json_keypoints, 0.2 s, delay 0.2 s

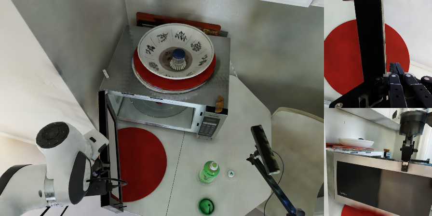R 433 197 282, -1 -1 -100, 3 100 -1, 0. Camera 226 -11 1039, 50 -6 -86, -13 -99 0
{"arm": {"points": [434.4, 198.0, 401.5, 433.1, 187.1, 281.6, 433.6, 207.2, 281.5]}}

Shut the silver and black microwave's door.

{"arm": {"points": [447.1, 86.6, 402.6, 445.7, 76.5, 282.6, 447.5, 96.4, 282.6]}}
